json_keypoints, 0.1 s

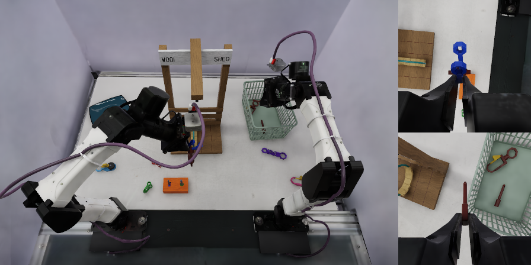R 386 -236 258, 60 37 -71, 37 -92 -16, 8. L 168 45 312, 6 -78 -63, -99 -11 5, 6. Camera -165 14 956, 51 -1 -86, 0 -100 1
{"right": {"points": [314.7, -280.1, 343.6, 381.1, -223.5, 260.1, 391.3, -248.8, 255.6]}, "left": {"points": [160.9, 137.8, 387.6, 155.1, 43.2, 312.9, 180.8, 46.0, 311.8]}}

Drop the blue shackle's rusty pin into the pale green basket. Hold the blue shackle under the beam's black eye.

{"right": {"points": [344.1, -295.2, 310.0, 419.9, -275.1, 218.6, 421.7, -295.0, 217.9]}, "left": {"points": [150.3, 129.0, 376.5, 143.9, 63.1, 276.0, 163.9, 64.3, 275.9]}}
